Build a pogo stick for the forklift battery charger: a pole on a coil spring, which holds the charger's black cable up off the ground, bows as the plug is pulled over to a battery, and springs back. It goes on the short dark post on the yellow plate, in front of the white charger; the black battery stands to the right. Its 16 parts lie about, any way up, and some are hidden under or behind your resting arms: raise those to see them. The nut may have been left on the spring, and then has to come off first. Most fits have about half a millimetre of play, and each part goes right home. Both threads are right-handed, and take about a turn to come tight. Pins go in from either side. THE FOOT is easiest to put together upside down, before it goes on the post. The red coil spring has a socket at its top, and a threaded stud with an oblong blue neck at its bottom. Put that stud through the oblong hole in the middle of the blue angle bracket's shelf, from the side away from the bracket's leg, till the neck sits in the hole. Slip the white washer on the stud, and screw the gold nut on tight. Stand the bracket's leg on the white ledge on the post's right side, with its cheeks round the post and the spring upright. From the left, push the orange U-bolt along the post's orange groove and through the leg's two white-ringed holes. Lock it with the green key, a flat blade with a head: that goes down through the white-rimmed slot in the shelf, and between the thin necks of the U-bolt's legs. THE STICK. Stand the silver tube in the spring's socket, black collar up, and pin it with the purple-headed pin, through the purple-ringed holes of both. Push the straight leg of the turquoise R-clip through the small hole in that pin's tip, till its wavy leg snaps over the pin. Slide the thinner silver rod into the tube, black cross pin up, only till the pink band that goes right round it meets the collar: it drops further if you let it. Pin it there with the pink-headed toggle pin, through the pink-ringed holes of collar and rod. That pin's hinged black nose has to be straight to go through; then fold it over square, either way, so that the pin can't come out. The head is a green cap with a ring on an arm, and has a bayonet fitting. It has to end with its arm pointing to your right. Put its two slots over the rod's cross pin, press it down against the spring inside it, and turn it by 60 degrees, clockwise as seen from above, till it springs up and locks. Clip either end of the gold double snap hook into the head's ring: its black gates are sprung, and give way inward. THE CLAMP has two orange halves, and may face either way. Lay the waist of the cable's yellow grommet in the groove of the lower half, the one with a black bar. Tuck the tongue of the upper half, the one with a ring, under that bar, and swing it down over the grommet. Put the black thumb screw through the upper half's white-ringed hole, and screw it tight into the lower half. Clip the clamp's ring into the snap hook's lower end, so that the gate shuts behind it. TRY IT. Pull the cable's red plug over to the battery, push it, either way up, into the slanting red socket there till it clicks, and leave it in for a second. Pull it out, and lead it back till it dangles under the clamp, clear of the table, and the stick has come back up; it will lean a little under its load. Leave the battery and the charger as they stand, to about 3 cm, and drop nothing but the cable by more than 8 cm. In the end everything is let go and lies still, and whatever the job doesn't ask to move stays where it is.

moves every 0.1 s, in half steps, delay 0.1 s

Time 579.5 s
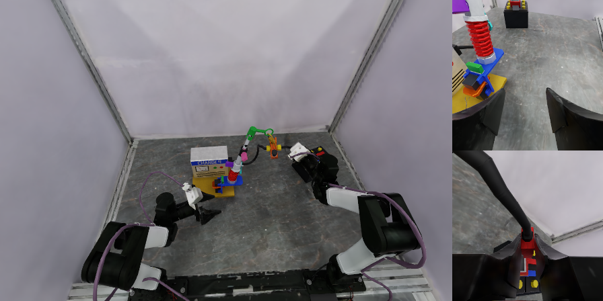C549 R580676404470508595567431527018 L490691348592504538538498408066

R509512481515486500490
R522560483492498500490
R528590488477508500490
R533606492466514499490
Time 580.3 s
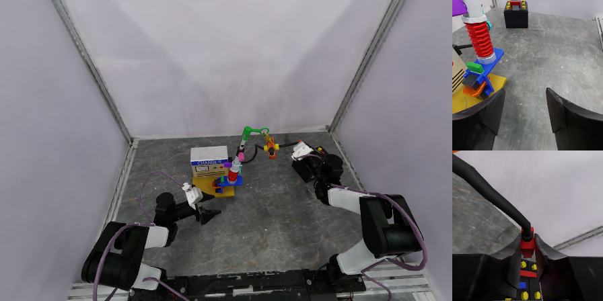C549 R579668404465495594566428521018 L490691348592504538538498408066

R535602486470514498490
R535600486471514500490
R535600486471512500490
R535600484473512500490
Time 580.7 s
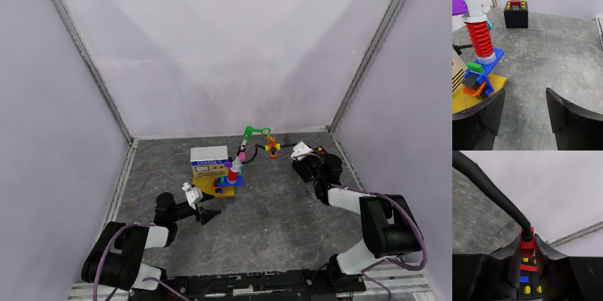C549 R580671404468500595567429522018 L490691348592504538538498408066

R533598484473512500490
R533594484475512499490
R531592485475510499490
R529588483477508498490
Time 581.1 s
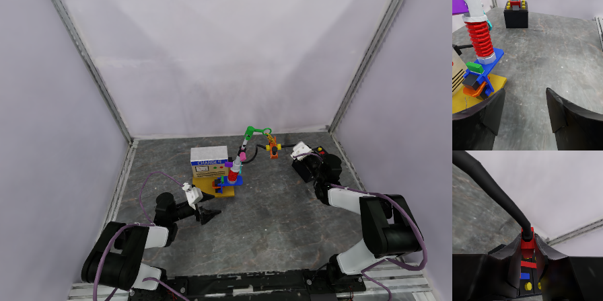C549 R581672404470502595567430523018 L490691348592504538538498408066

R527586484477508500490
R527584484479508500490
R527582484479508500490
R525576486481506499490
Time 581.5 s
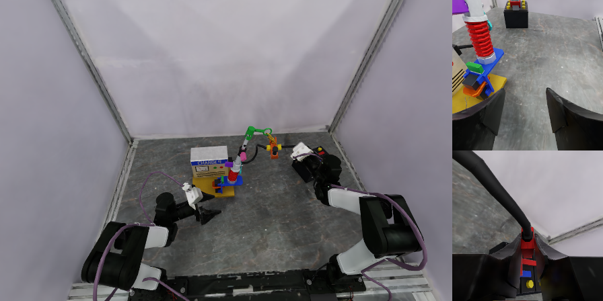C549 R582675404471505595567430524018 L490691348592504538538498408066

R519556493485506500490
R512532497492504500490
R506518498
R506518498
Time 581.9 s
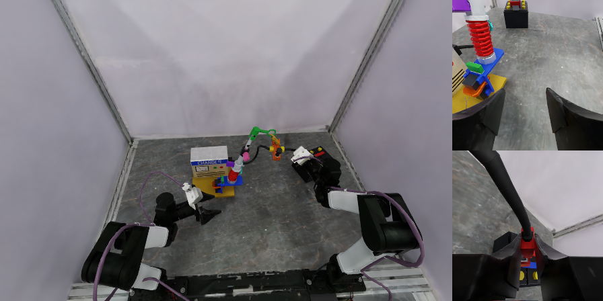C549 R584681402472510596567431526018 L490691348592504538538498408066

R506518498
R506518498
R506518498
R506518498494502500490
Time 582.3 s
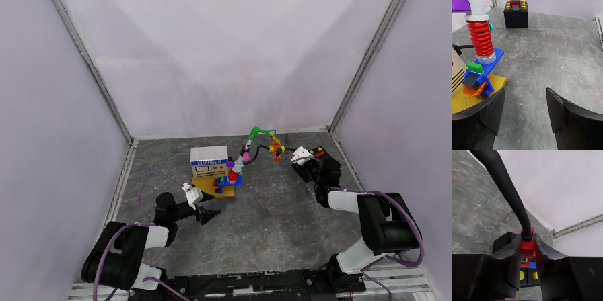C549 R584681402472509596568431526018 L490691348592504538538498408066

R506516498494502500490
R506516498494502500490
R504516499494502500490
R504516499494502500490
R504516499494502500490
R504516499494502500490
R504516499494502500490
R504516499494502500490
R504516499494502500490
R490498493494502500490
R475482486494502500490
R461470474491504505490
R447458461490504509490
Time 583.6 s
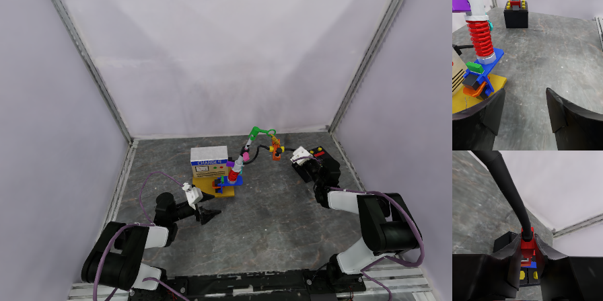C549 R583682402473511596568431527018 L490691348592504538538498408066

R434448446491504519490
R421438435494504529490
R433444449500500527490
R435448448499502532490
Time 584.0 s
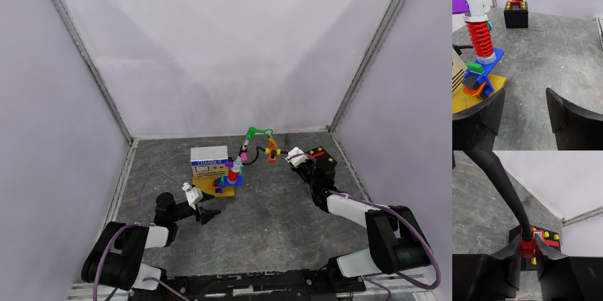C549 R578682395479521595572437530018 L490691348592504538538498408066

R434450444498502536490
R441448455503500530490
R425442451504498534490
R421444450505500538490
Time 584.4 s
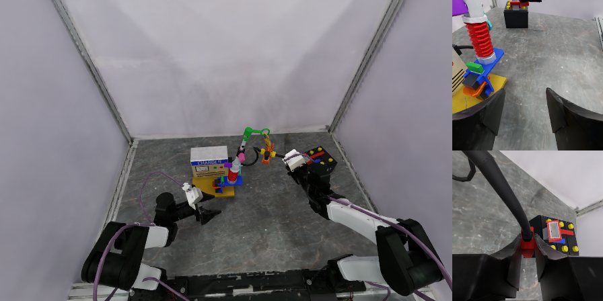C549 R572683387481528594580448531018 L490691348592504538538498408066

R430448460506500534490
R419448457507498538490
R417452457506500544490
R428450467511498538490
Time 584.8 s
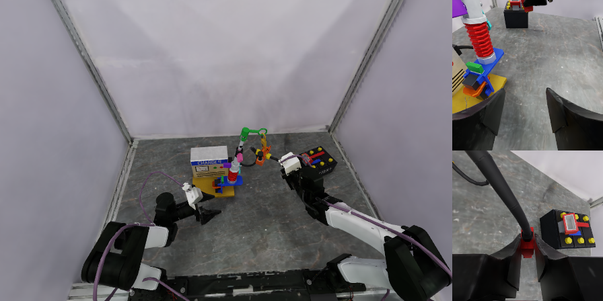C549 R564684380483533593586460530018 L490691348592504538538498408066

R415452464512496540490
R411454467511496545490
R422450475514496540490
R411456472513494544490
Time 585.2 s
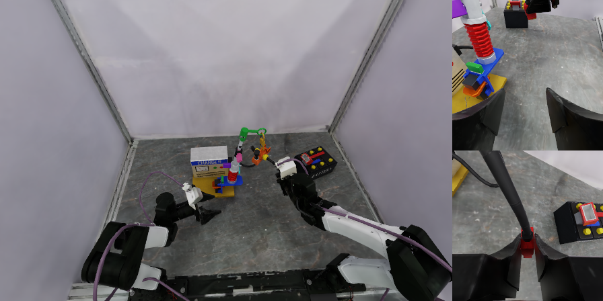C549 R558687375483534592591469528018 L490691348592504538538498408066

R407464473511496547490
R417460480514496542490
R402462478515494546490
R399460481516496549490
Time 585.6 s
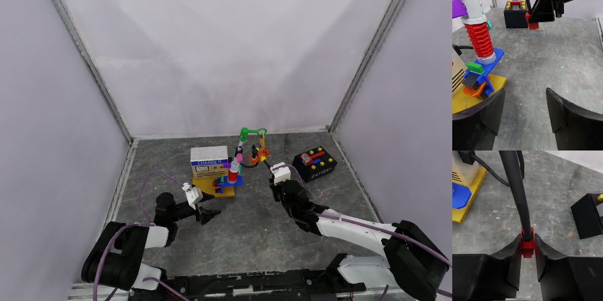C549 R549690369481535592594481527018 L490691348592504538538498408066

R396458484519496551490
R396458486520494548490
R408454491523494545490
R411450494525494543490
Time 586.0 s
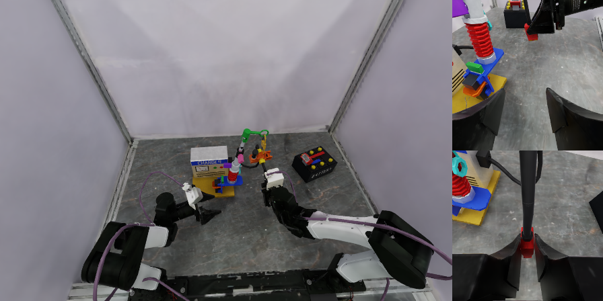C549 R540694367480533592596490525018 L490691348592504538538498408066

R411450494527492542490
R409450495527492542490
R407452494526490540490
R406452492526490540490
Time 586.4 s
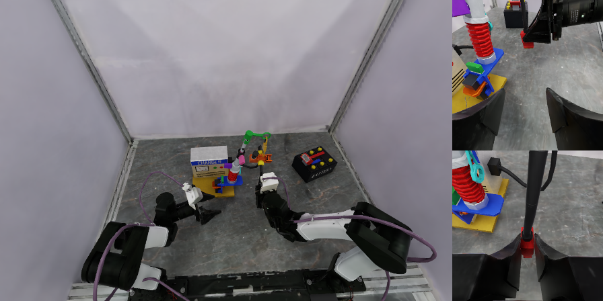C549 R532697367480524595598498521018 L490691348592504538538498408066

R421446492521488536490
R433440492518486532490
R441436492514484527490
R443440491513484523490
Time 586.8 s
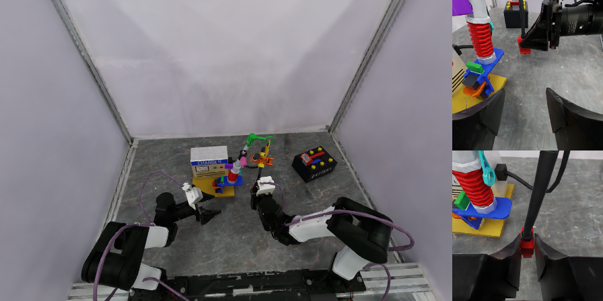C549 R528698367481518596598503519018 L490691348592504538538498408066

R445444491512484521533
R445446489512482519533
R450450492509484518530
R460452499509488516500
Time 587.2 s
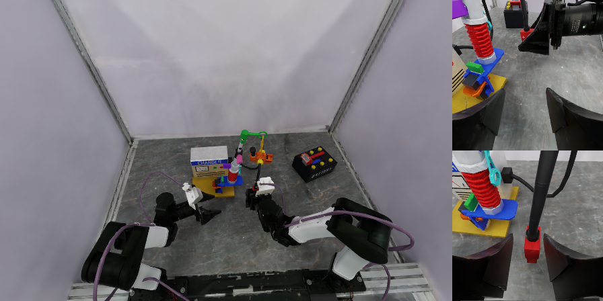C549 R525696366478516596597506522048 L490691348592504538538498408066

R476458503508494514500
R488470503507496510500
R498482501504498505500
R507488479503500503507
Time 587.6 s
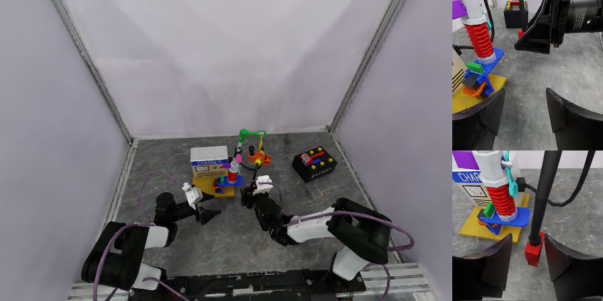C549 R521692366473512595596511526050 L490691348592504538538498408066

R516490460500502500507
R524494445499502498509
R538506437496504495500
R556516440495508491500
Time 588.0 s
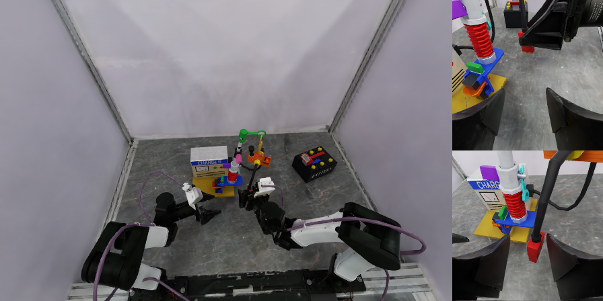C549 R519686362469507595594515530057 L490691348592504538538498408066

R564520446492510488500
R564522454494510485500
R552528470493510483500
R547536476493510481500
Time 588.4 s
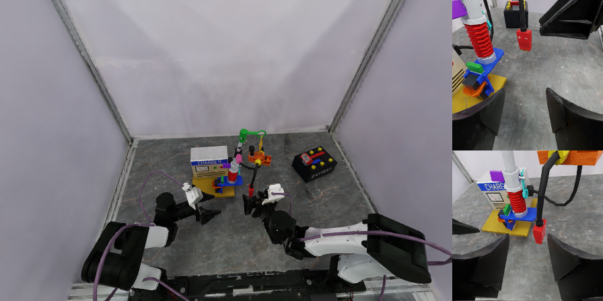C549 R524681352468504595593518530059 L490691348592504538538498408066

R544544479490508480500
R545544477490508480500
R544538479493508481500
R541538482493508481500
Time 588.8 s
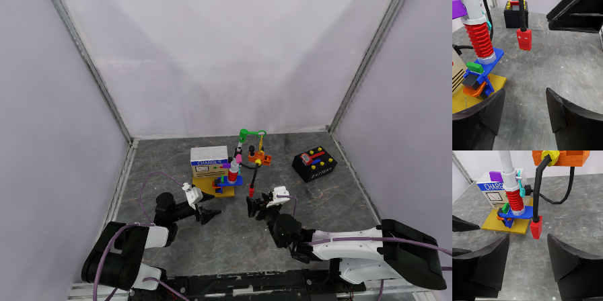C549 R527679349469505595594518530059 L490691348592504538538498408066

R539544485492506479500
R539544485492506479500
R537544485493506481500
R532546487493506481500
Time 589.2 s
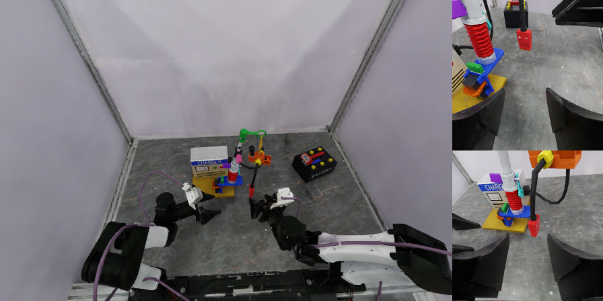C549 R529678347469505595594518529059 L490691348592504538538498408066

R529548492492506479500
R526550497492508479500
R526548497493508481500
R524546497493506483500
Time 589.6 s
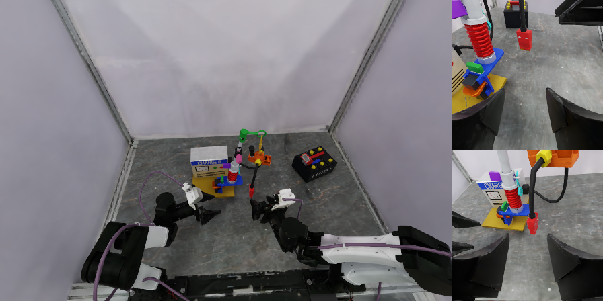C549 R530678346469506595594518529059 L490691348592504538538498408066

R522544498495506483500
R520540498496506485500
R515528500497504488500
R506516500498502492500
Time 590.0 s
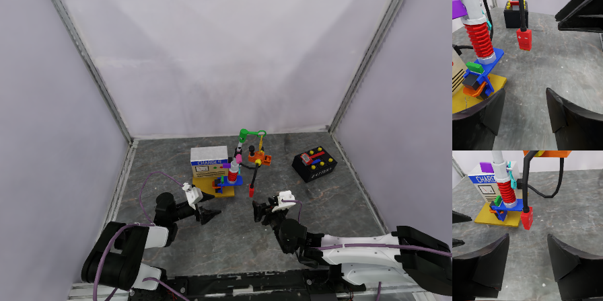C549 R532682346472509596595514527059 L490691348592504538538498408066

R502510499
R500506500
hold
hold
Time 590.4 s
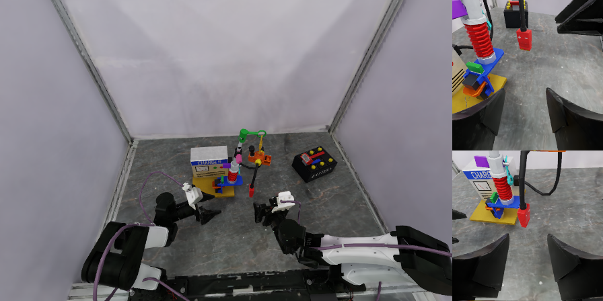C549 R533683346473510596596512526059 L490691348592504538538498408066

hold
hold
hold
hold
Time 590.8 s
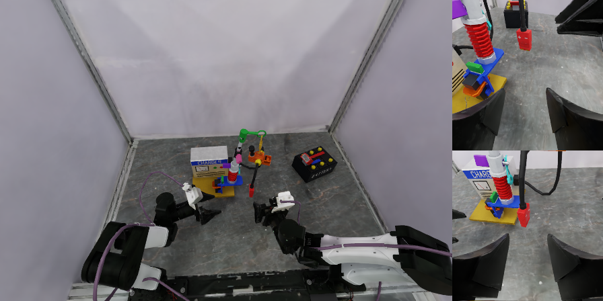C549 R533683346473511596596511526059 L490691348592504538538498408066

hold
hold
hold
hold
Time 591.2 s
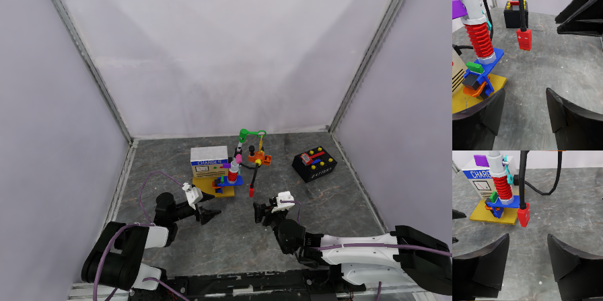C549 R533683346473511596596511526059 L490691348592504538538498408066

hold
hold
hold
hold
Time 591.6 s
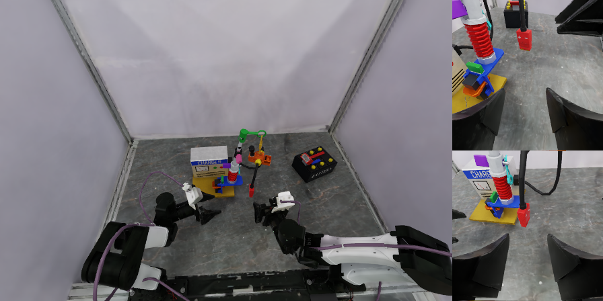C549 R533683346473511596596511526059 L490691348592504538538498408066

done
